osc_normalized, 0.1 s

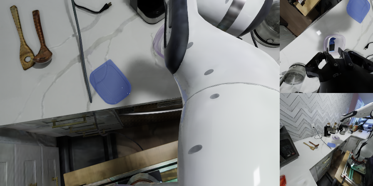R 436 -287 171, 9 8 -99, 65 75 12, 45. Camera 136 -28 763, 26 -7 -96, -26 -96 0

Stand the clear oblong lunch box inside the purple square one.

[0.002, 0.000, 0.003, 0.000, 0.000, 0.000, 0.00]
